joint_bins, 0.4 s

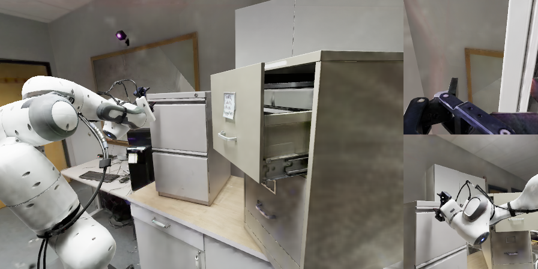R joints -4 -19 32 -120 -148 136 66, 587 285 674, 88 11 47, 47 6 -88, 87. Camera -199 -550 689, 82 53 -22, 54 -84 -4

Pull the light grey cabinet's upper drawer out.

127 127 128 128 127 130 129 254
